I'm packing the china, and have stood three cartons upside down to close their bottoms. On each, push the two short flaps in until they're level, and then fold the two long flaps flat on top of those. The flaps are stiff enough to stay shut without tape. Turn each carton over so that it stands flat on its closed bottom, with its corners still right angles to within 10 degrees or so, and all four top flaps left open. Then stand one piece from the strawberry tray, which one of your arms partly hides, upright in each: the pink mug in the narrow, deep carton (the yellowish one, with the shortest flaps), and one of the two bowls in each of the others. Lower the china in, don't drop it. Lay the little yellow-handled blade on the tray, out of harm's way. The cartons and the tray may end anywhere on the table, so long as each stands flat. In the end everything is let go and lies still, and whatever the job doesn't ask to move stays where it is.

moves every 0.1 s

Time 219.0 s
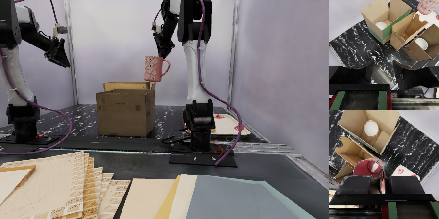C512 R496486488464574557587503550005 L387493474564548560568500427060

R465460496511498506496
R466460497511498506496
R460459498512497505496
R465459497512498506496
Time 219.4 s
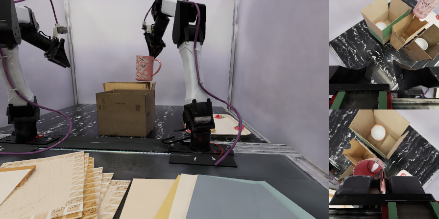C512 R482485489459572556581502558005 L387493474564548560568500427060

R464462496511498506496
R465464497511498507496
R462463500513498507496
R466463499512498507496
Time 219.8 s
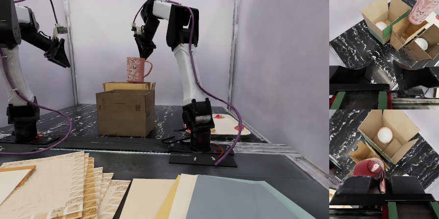C512 R470487488456573552577500564005 L387493474564548560568500427060

R469464499512499508496
R476461500513500509496
R481462499512501509496
R482462499512501509496
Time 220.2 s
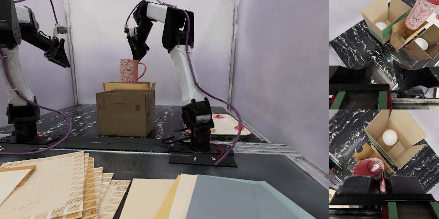C512 R464489488454573551574499568005 L387493474564548560568500427060

R483465500511501509496
R485467500510502508496
R486468501509502508496
R487469501509502508496
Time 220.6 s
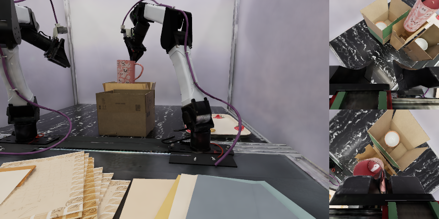C512 R459490488453573550572498570005 L387493474564548560568500427060

R488467501509502508496
R488463500510502509496
R490460500511502509496
R492458501511503510496
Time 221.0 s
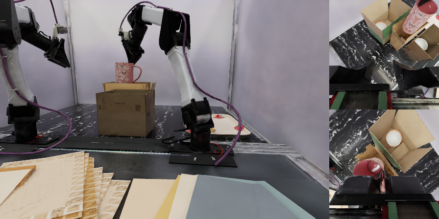C512 R457493487453574548571499571005 L387493474564548560568500427060

R494457501511503510496
R495457502511504510496
R496458501511504510496
R496458501510504510496
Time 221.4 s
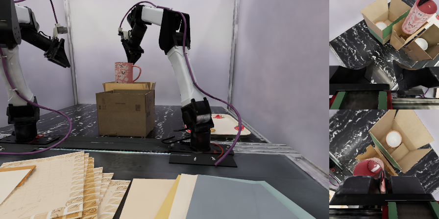C512 R457492488453573550571498570005 L387493474564548560568500427060

R496459500510503509496
R498462498509502508496
R500468497507501506496
R502478496505501504496
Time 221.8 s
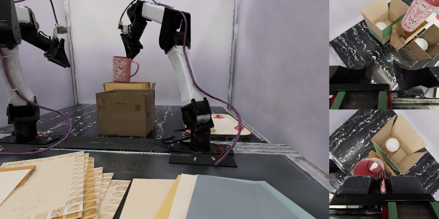C512 R455485489450567555573498568005 L387493474564548560568500427060

R503486497503500502496
R503495498
R501502500
R500507501
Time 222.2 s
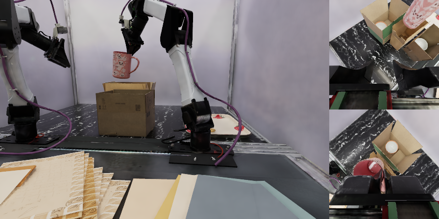C512 R456480488448564557573498568005 L387493474564548560568500427060

R499508502
R499508502
R499507502
R499507502
R499507502
R500507502
R500507502
R498511506499504497496
R497516510500508495496
R496522510499507495496
R493527509498504496496
R494533507497503497496
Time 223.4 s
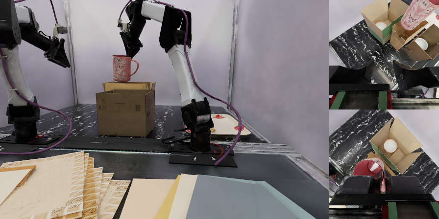C512 R455486489453566558575495566005 L387493474564548560568500427060

R495533505497503498496
R496532502498503498496
R497525498499503500496
R497520497501502501496
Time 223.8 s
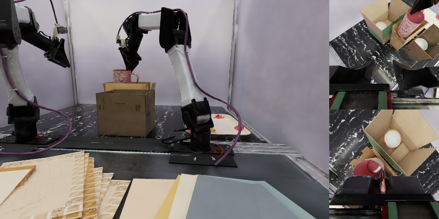C512 R454503490458574553575495566005 L387493474564548560568500427060

R499516496502502502496
R499514498503502502496
R499515500503502502496
R498517501503502502496
